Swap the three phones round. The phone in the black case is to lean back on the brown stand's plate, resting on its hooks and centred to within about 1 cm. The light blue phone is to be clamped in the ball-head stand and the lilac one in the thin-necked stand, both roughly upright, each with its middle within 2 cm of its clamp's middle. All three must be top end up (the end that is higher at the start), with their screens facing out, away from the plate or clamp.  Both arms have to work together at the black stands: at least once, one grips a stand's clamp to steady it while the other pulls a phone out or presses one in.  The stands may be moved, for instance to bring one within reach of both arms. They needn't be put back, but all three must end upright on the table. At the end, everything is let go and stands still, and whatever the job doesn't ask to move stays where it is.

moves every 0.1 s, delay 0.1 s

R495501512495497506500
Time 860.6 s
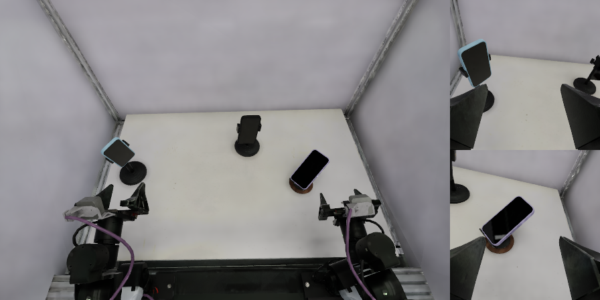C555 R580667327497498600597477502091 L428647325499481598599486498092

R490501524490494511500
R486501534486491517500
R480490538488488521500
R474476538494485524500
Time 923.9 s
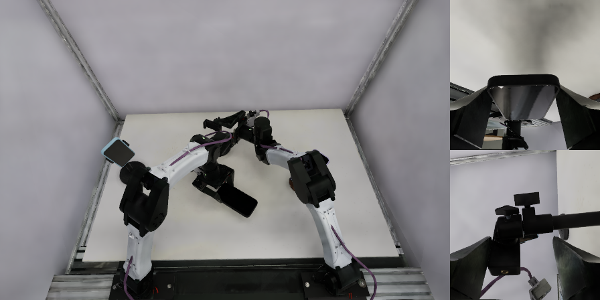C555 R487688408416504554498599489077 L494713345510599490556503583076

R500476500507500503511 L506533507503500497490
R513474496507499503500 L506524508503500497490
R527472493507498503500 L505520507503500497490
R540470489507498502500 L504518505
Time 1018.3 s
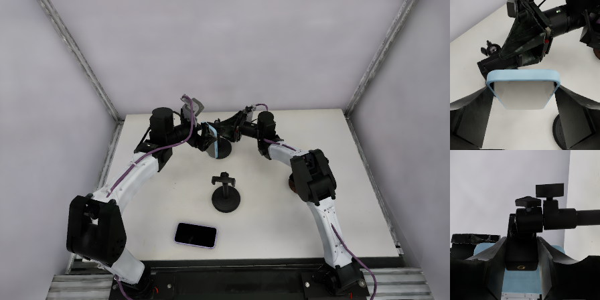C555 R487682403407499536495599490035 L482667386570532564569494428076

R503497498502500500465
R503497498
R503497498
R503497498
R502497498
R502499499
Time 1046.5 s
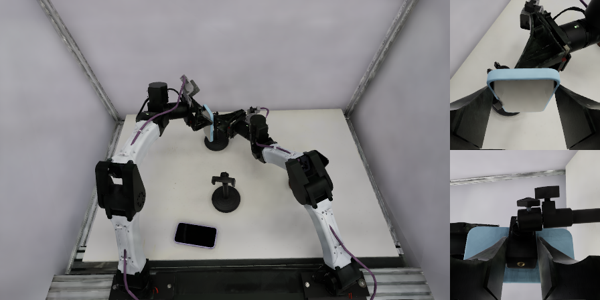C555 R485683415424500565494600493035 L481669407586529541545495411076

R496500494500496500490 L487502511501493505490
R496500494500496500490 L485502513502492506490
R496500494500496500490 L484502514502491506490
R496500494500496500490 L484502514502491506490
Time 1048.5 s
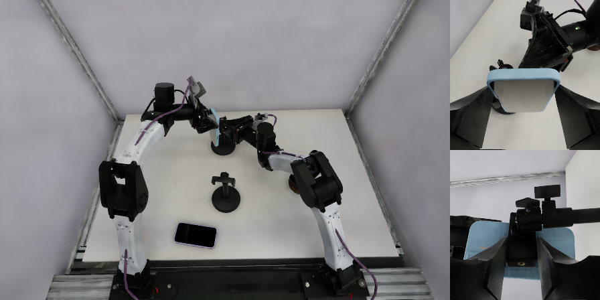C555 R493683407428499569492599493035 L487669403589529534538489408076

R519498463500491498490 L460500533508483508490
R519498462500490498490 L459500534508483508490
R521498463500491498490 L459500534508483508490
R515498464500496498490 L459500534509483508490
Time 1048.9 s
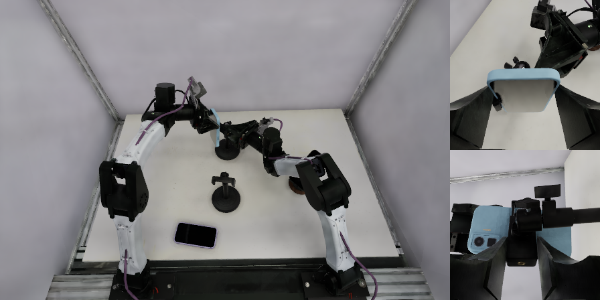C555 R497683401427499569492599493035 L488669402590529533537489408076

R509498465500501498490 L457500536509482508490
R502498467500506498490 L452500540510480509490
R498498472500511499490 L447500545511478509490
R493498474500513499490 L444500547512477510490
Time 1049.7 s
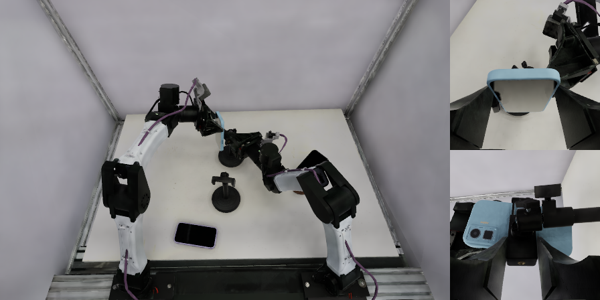C555 R499683393446500584491599494035 L492669398592528526531484406076

R486498476501511498490 L443501550513476511490
R485498476501509498490 L443501551513476511490
R485498476501507498490 L444500551513476511490
R484498476500506498490 L444500550513476511490
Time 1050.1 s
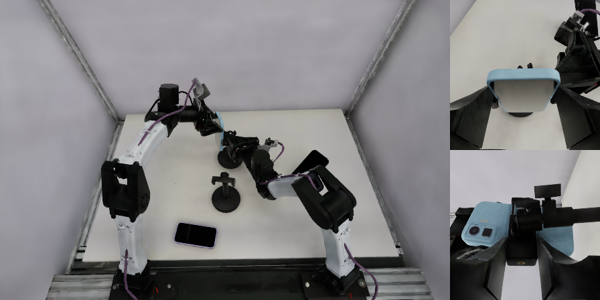C555 R498683391462500592490599496035 L491669398592528526531484406076

R483499475500506498490 L445500550514476511490
R483498476500505498490 L446500551514476511490
R484499477 L446500551514476511490
R484498478 L446500552514475511490
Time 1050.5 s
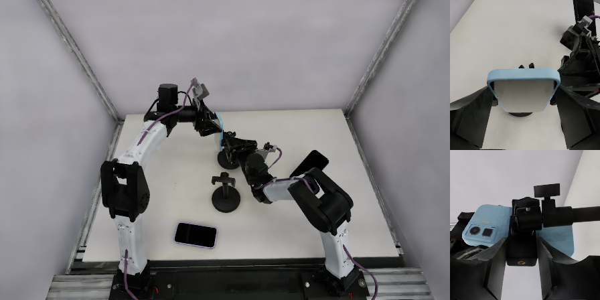C555 R497683390470500595490599497035 L491669398593528525531483406076

R484498478500496498490 L447500552514475511490
R484498478500495498490 L447500552514475511490
R484498478500495498490 L447500552514475511490
R484498478500494498490 L447500552514475511490
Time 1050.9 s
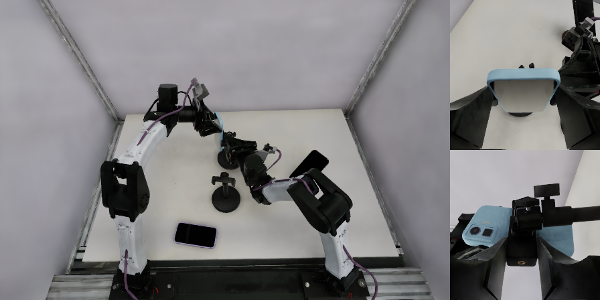C555 R498683390472500596490599498035 L491669398593528525530483406076

R484498478500494498490 L447500552514475511490
R483498478500494498490 L447500552514475511490
R483498478500494498490 L447500552514475511490
R484498478500494498490 L446500552514475511490
R483498478500494498490 L447500552514475511490
R483498478500494498490 L447500552514475511490
R484498478500494498490 L447500552514475511490
R483498478500494498490 L447500552514475511490
R484498478500494498490 L447500552514475511490
R484498478500494498490 L447500552514475511490
R483498478500494498490 L447500552514475511490
R483499478500494498490 L447500552514475511490
R484498478500494498490 L447500552514475511490
R483498478500494498490 L446500552514475511490
R484498478500494498490 L446500552514475511490
R484498478500494498490 L500500500500500500490
R484498478500494498490
R483498478500494498490 L498500501
R483498478500494497490 L495501505501497501490
R483498479500494497490 L495501505501497501490
R491500483500497497490 L497505500498499501490
R498502488499501497490 L499509494495500501490
R505504493498504497490 L500512490493501501490
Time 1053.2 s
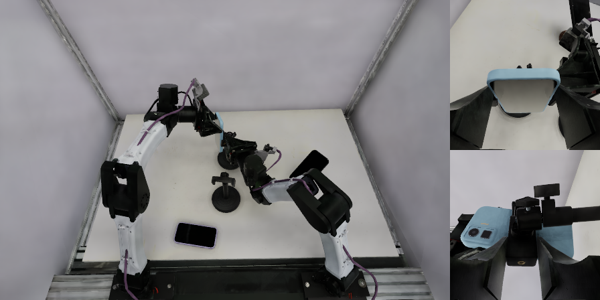C555 R498683390473499596490599498035 L491669397593527523529482406076

R512505497498507496490 L501516485490502501490
R511505497498506496490 L501516485489502501490
R511505497498506496490 L500516486489502501490
R509505496498505496490 L500516487489501502516
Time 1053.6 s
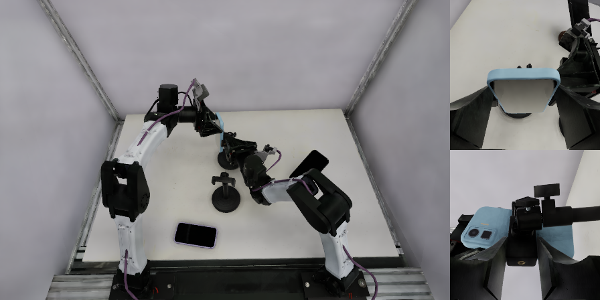C555 R498683390474499596490599498035 L492669397594526523528483406076

R509505496498505496490 L500516486489501502516
R509505496498505496490 L500516486489501502515
R509505496498504496490 L499516487489501502500
R508505496498504496490 L497516488489500502500
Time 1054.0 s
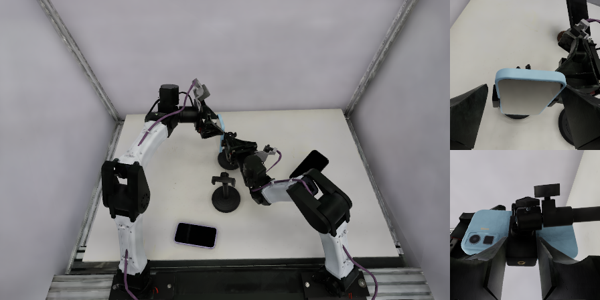C555 R498683390475499597489599498035 L493669396594526522527482405091

R507505497498503496490 L496516489489500502500
R505505498498502496490 L495516490489499502500
R505505498498502496490 L495516490489499502500
R505505499498502496490 L495516490489499502500
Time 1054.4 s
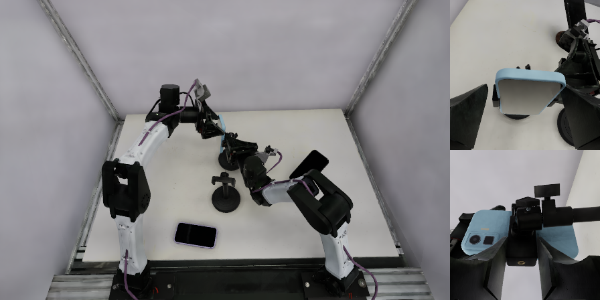C555 R499683389476500597490599498035 L493669396594526521526482405091

R505505499498502496490 L481515487489499502500
R505505498498502496490 L466513483489499503500
R505505499498502496490 L453509481490498503500
R505505499498502496490 L443502480492497503500
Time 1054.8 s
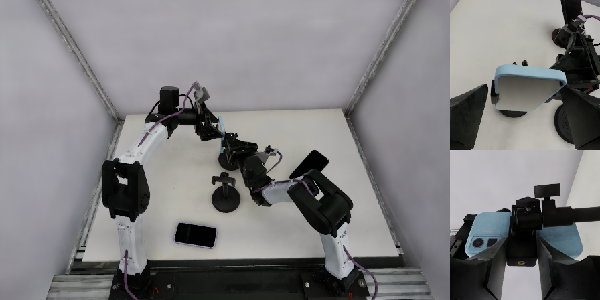C555 R499683389476500597490599498035 L491671395594526519525480405091

R505505499498502497540 L446500472488494502500
R505505499498502497540 L460499459484494501500
R505505499498502497540 L479502449478492500500
R506501501499502498521 L491504449475489499500
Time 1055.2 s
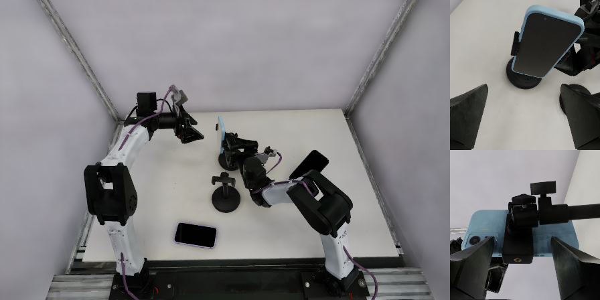C555 R498684388476501597492600497074 L472673391591530529537476410091

R507498502499502498516 L494508453472485499500
R506497502500502499511 L495509458472482499500
R514496491 L495509462472481500500
R523495480 L495510463472480500500
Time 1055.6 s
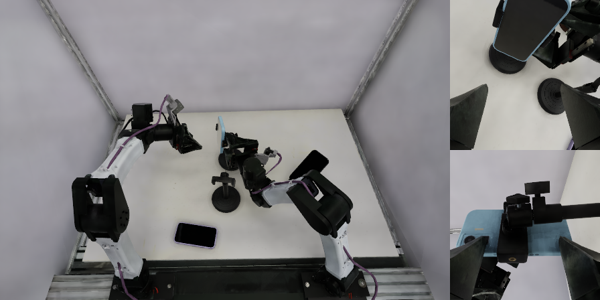C555 R499686388476503597493600495090 L470676382586536535548461422091

R530494469 L494510463473480500500
R530485467504500502500 L495512461472480500500
R522478471506492503500 L496513460472480500500
R515476476507485502500 L496514460472480500500
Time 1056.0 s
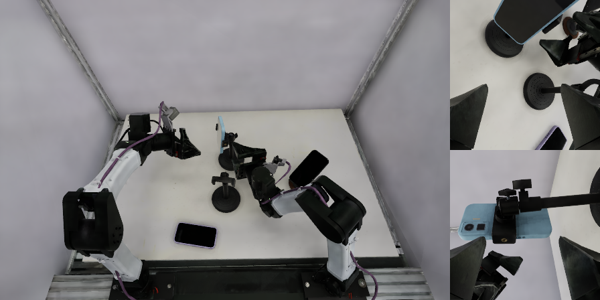C555 R507688377474507596497600492090 L467679374577545546564447444091

R509477481507478501500 L496516459471480500500
R507479484507476499500 L495518458470480500500
R504481483506474498500 L494519456469480500500
R500482480506472498500 L494522454468479500500
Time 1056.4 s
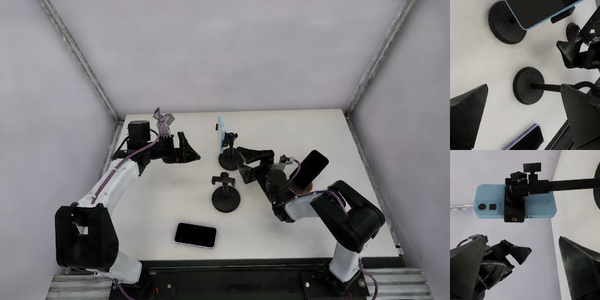C555 R510685372458505590499600494090 L465681369569551552572440464091

R498483477506470497500 L494523452468479500500
R500487477505470496500 L494524451467479500500
R501491476504470495500 L493524451467479500500
R501493475503470495500 L492524451467479500500
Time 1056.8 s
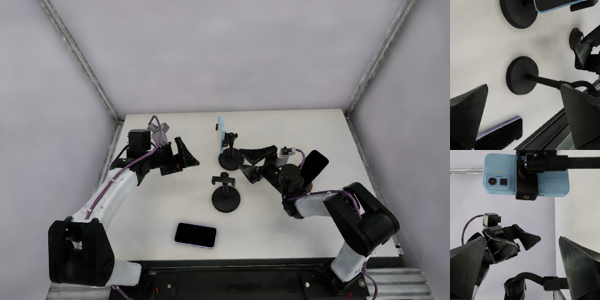C555 R510680366433501574502600500090 L463685361557562554576435494091

R500493475503470495500 L492525449467479500500
R500491475503470495500 L492526448467479500500
R501487477504470496500 L492526448467479501500
R502483479505470496500 L492526447466479501500
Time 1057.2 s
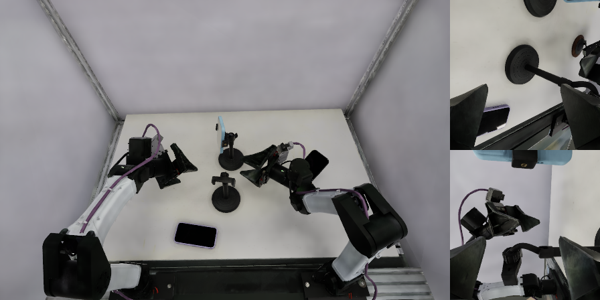C555 R510680358415505553507600501090 L461689353548571551573435522091

R504483479505470496500 L492526447466479501500
R504485478505471496500 L491526445466479501500
R505487477504471496500 L491526444466478501500
R506488477504471496500 L491525444466478501500
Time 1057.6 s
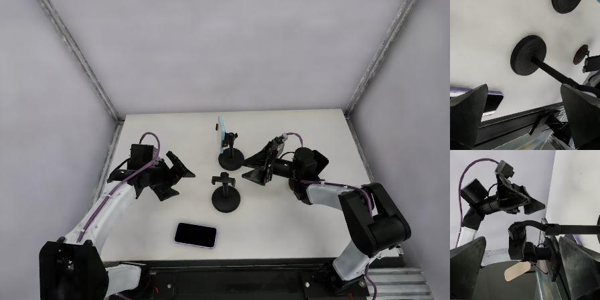C555 R511677352404506528509599507090 L459693345539581545565442548091

R507490485503479497500 L491524443466478501500
R507493492501487498500 L490524443466479502500
R507497497500494499500 L490524442466479502500
R506497501 L490524441466479502500
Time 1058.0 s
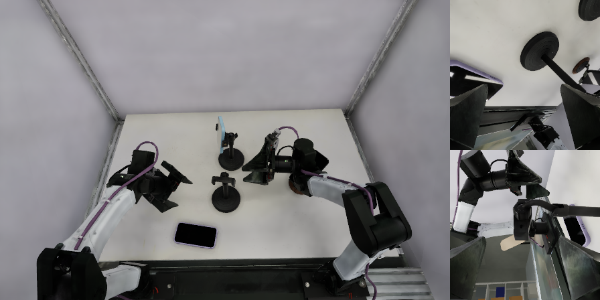C555 R511675348401508511509599511090 L457697339533587537554451568091

R506494505 L490523440465478502500
R505494507 L490522439465478502500
R505493507 L490521439465478502500
R505493508 L490521439465478502500
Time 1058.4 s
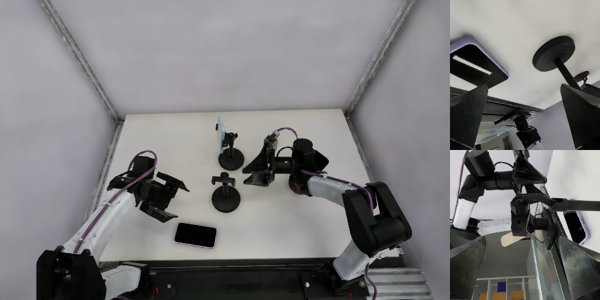C555 R511676346401508509509599511090 L456702331528593525539466585091

R505493508 L490521441467480502500
R505493508 L492520444469482502500
R505493508 L492518448472484502500
R505493508 L493512455476488502500
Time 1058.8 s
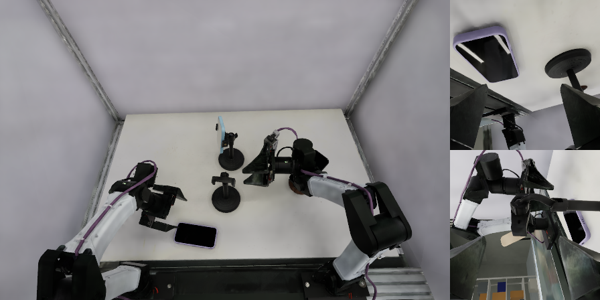C555 R511676346401508509509599511090 L455707323525596512524482595091

R505493507 L495512461480492501500
R503495505 L497511464483495501500
R501498502 L498514465484497501500
L499514467485497501500
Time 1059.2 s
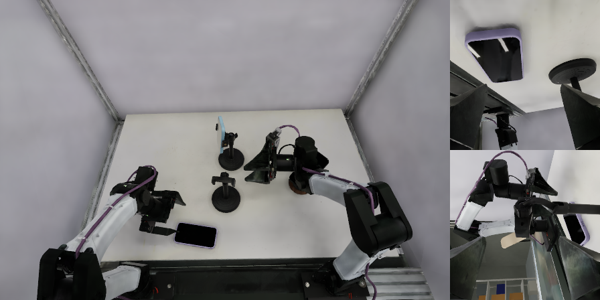C555 R512674348401508510509599511090 L454709320525597507517488598091

L500513470486498501500
L500513471486498501500
L500511471486499501500
L500510471486499501500
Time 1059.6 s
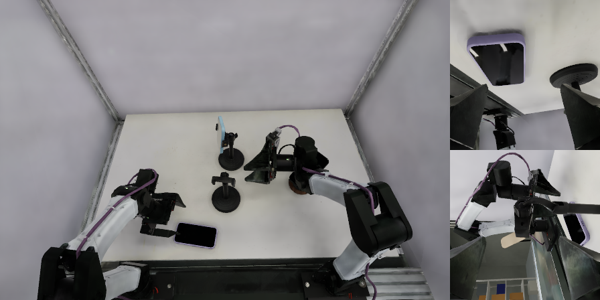C555 R512674348401508510509599511090 L454712320525597507515489598091

L500508470486500501500
L499507470486500501500
L499507469486500501500
L499507468485500501500
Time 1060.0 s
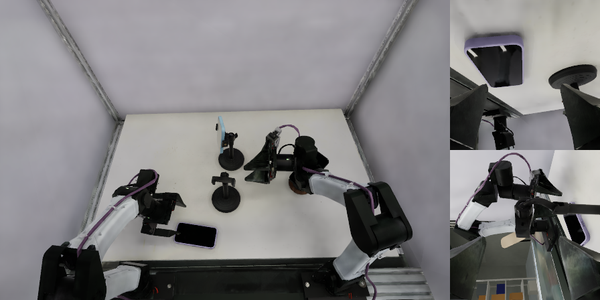C555 R512674348401508510509599512090 L454712320525597508514488598091

L499506468485500501500
L499506468485500501500
L499506469485500501500
L498506469485500501500
L498506469486500501500
L499505469486500501500
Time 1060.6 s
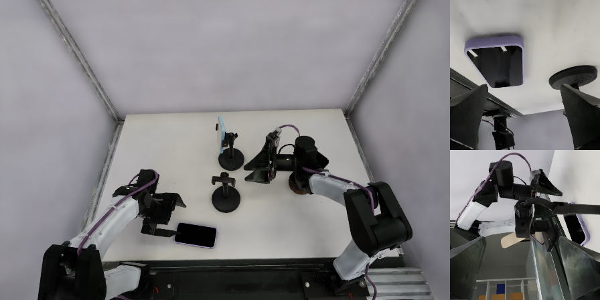C555 R512674348401508510509599511090 L454712320525597507514489598091

L499505469486500501500
L498505469486500501500
L498505469486500501500
L498505469486500501500
L499505469486500501500
L499505469486500501500
L498505470486500501500
L498504470487500501500
L498504471487500502500
L498504471487500502500
L498503472487500501500
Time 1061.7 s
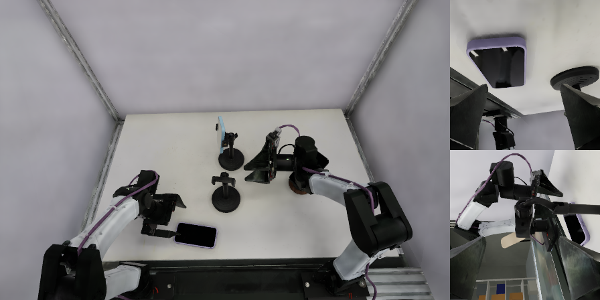C555 R512674348401508510509599511090 L455713319525597507515490598091

L498503472487500501500
L498503472487499501500
L498503472487500501500
R492501499500501501500 L500509470487500501500
R484502498500502502500 L502515469487501501500
R477502497501504503500 L503518469487501501500
R472505496500505504500 L503517473488500501500
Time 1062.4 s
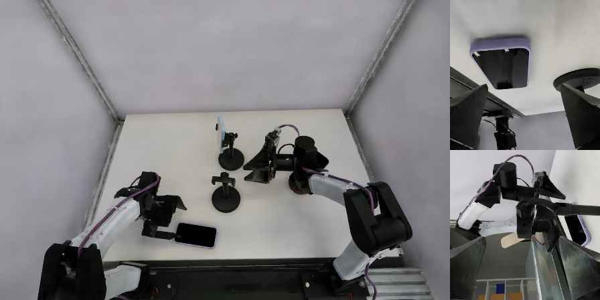C555 R511673348401507510508599513090 L455715318525597505515491598091

R480509498499505503500 L502511477489500501500
R483513500497505502500 L501510478490499501500
R486515502496505501500 L501510478490499501500
R488516502496505500500 L500510477489499501500
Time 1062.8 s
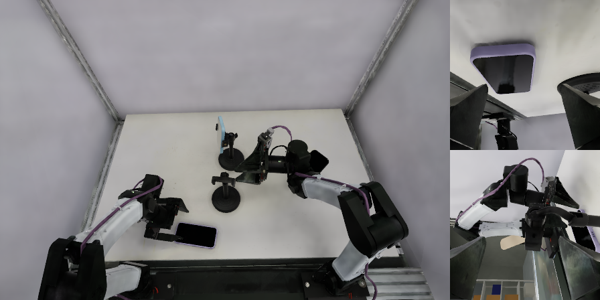C555 R504671346401503511505599516090 L456718317525597504516492598091

R487516499495504500500 L499508477489500501500
R489516500495504500500 L499505477489500501500
R489517500495503500500 L498504476489500501500
R489518499495503499500 L498504476489500501500
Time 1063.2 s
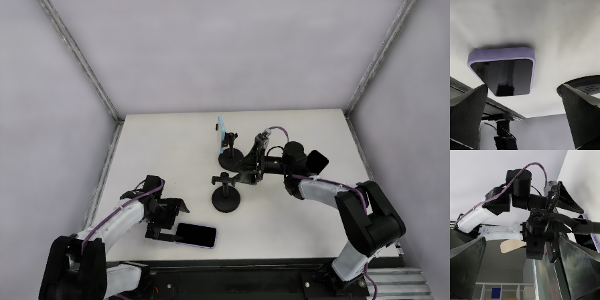C555 R501671346401502512504599517090 L456719318525597505515491598091

R489518499495503499500 L498504475489500501500
R489516499496503499500 L498504475489500501500
R491516500496503499500 L498504475489500501500
R494516501496503499500 L498503475489500501500
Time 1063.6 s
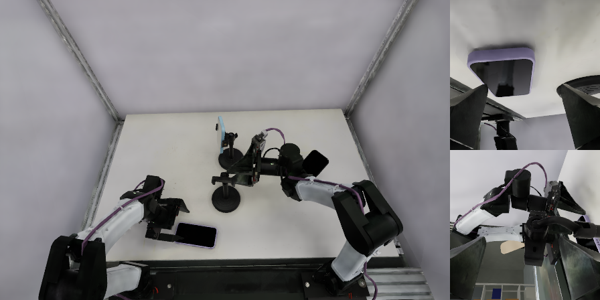C555 R498672345401502512504599516090 L456719318525597505515491598091

R496515502496503499500 L498503476489500501500
R497514502496503499500 L498503475489500501500
R498514501496502499500 L498503475489500501500
R498514501496502499500 L498503476489500501500
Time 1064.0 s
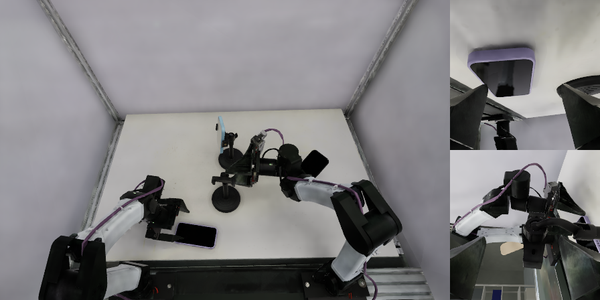C555 R498672345401503513505599516090 L456719318525597505515491598091

R498514501496502499500 L498503475489500501500
R498514501496502499500 L498503475489500501500
R498514501496502499500 L498503475489500501500
R498514501496502499500 L498503475489500501500
R498514501496502499500 L498503475489500501500
R498513500496502499500 L498503476489500501500
R498510499497501500500 L498501479490500501500
R499505499 L499500483492500501500
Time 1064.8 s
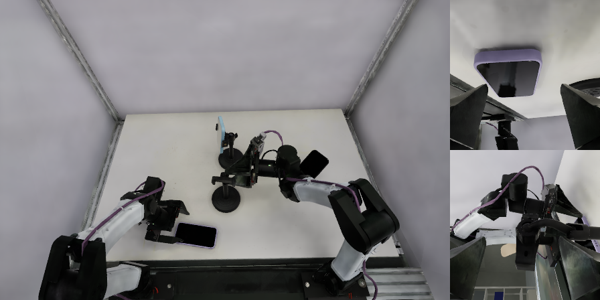C555 R497675345401504514506599513090 L456720315525597502516494599091

L499500486493500501500
L499500487493500500500
L499500488494500500500
L499500488494500500500
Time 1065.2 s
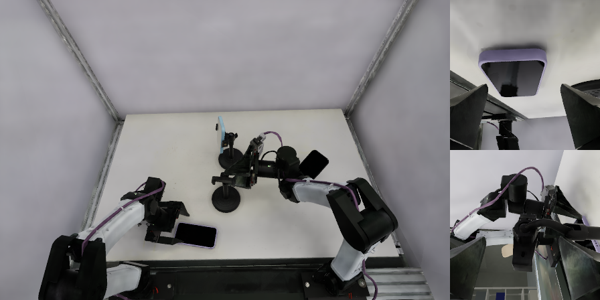C555 R497675345401503514505599512090 L456720315524597501516495599091

R501502499 L499500488494500500500
L498500487494500500500
L498500487494500500500
L499500489494500500500
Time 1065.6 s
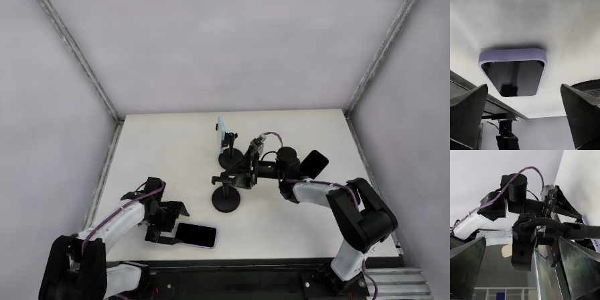C555 R497676345401503514505599512090 L457720314524597500516496599091

L499500490495500500500
L499500491496500500500
L499500492496500500500
L499500492496500500500
R498500499501500499460 L500503491496500500500
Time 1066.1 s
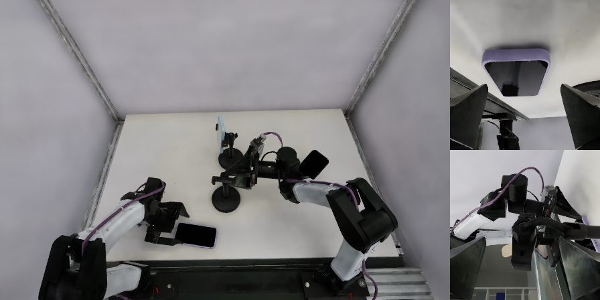C555 R497676345401503514505599512090 L456720314524597499516497599091

R497501498501501499460 L500507490496500500500
R497501499501501499469 L501511490496500500500
R498501499 L503514491496500500500
R495500501 L504513496
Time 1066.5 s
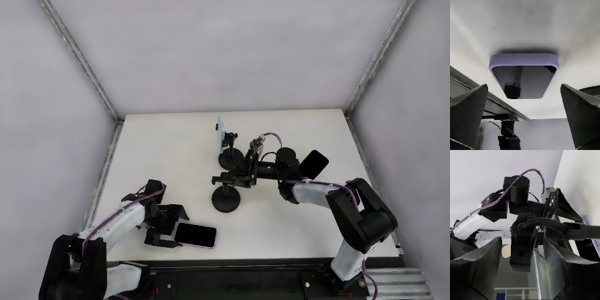C555 R496676345401504515505599512050 L456722311524597496516500599091

R493499502 L505512499
R490499502 L504509500
R492499502 L504509500
R495498504 L504509499
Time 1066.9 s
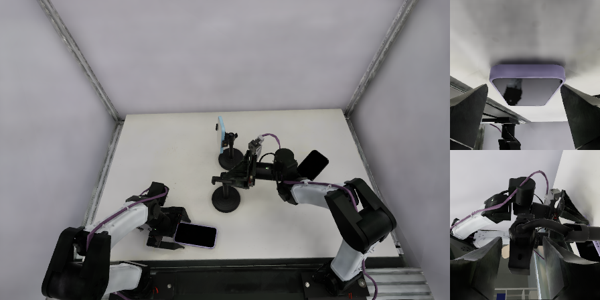C555 R495677344401504515506599511050 L457726311524597496516500599091

R497496505 L503510499
R498495505502500500460 L503507499
R498495505502500500460 L502505499
R498495504502500500461 L500504498
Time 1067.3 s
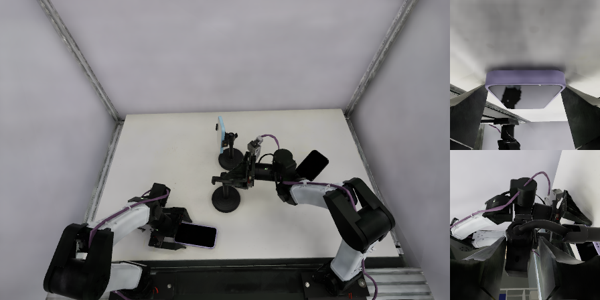C555 R494677344401504515506599511035 L458727311525597496516500599091

R498497504502500499469 L499504498
R498497504502500499469 L499504497
R498497504502500499469 L499504498
R498497504 L499504497
R499497504 L499504498
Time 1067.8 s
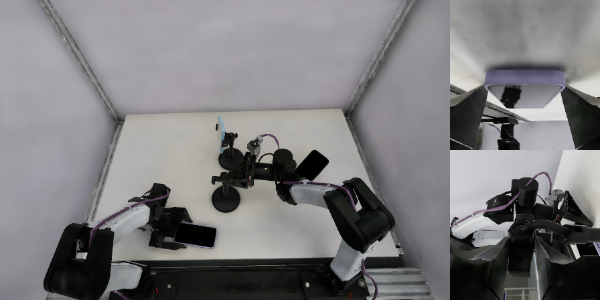C555 R494677344401504515506599512031 L458727311525597496516500599091

R499497504 L499504497
R500497504 L499504497
R500497503 L499504497
R500498503 L499504498
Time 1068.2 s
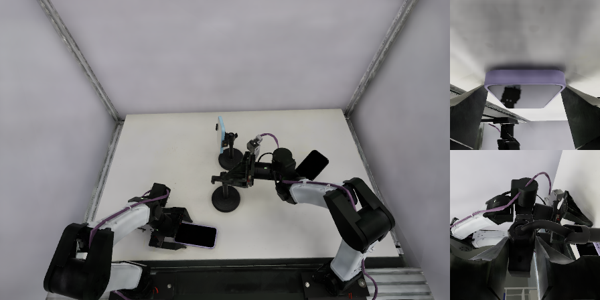C555 R494677344401505514506599512031 L459727311525597496516500599091

R500497503 L498504498
R500497503 L498504498
R500497503 L498504497
R500498503 L498504497
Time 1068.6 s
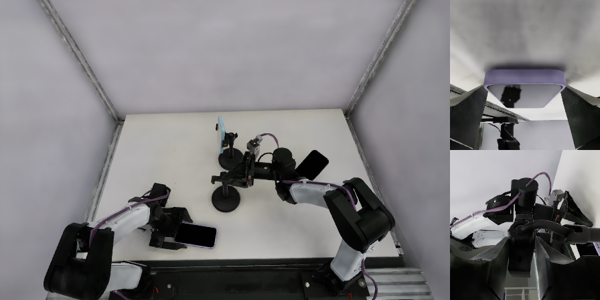C555 R494677344401505514506599512031 L459727311526597496516500599091

R500498503 L498504497
R500498503 L498504497
R501497503 L498504497
R501498503 L498504497
R500498503 L498504497
R500497502 L498504497
R500498502 L498504497
R500498502 L498504497
R500498502 L498504497
R500498502 L498504497
R501497502 L498504497
R500497502 L498504497
R500498502 L498504497
R500498502 L498504497
R500498502 L498504497
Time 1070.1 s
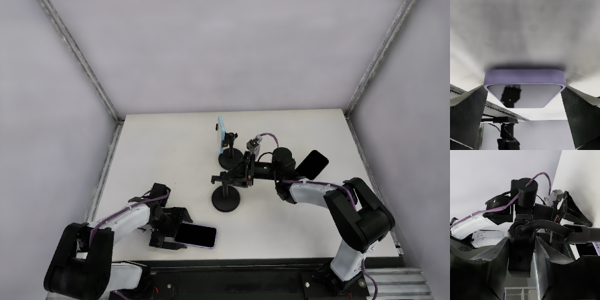C555 R494677345401505514507599512031 L459727311526597496516500599091

R500498502 L498504497
R500497502 L498504497
R500497502 L498504497
R500498502 L498504497
R500498502501501500519 L498504498499500502460
R500498502501501500519 L498504499499500502460
R500497502501501500518 L498504499499500502460
R500497502 L497504499499500502460
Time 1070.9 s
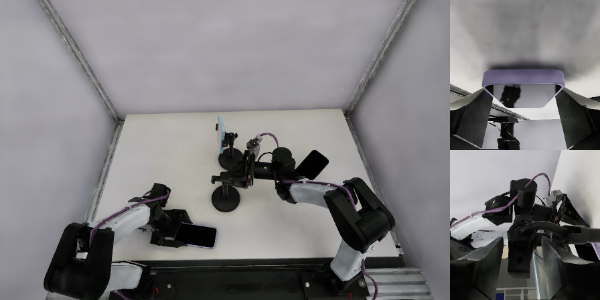C555 R494677345401505515507599512048 L459727311526596496516500599076

R501495505 L497504499499500502460
R501494508 L497504499499500502460
R501493507 L498490499
R500495504 L499475499
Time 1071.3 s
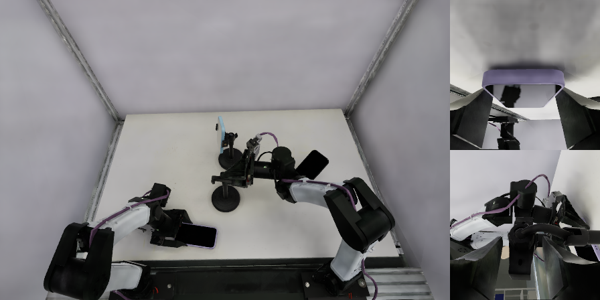C555 R493676346401505515507599513049 L459727311526596496516500599076

R501498502 L500461499
R501499501 L502449502501500501490
R501499501 L506449503507504502490
R501498502 L509455500511508504490
